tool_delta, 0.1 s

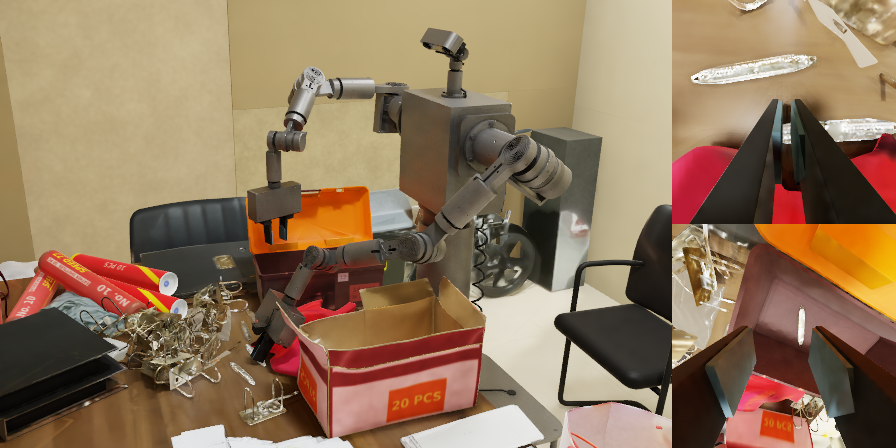R -171 731 1896, 0 100 0, 77 0 63, 41. L -191 912 1553, -48 85 -23, -43 0 90, 5. Camera 934, 0 34 94, 100 0 0

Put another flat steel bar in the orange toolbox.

R500500500500500500499 L494495498508505487499
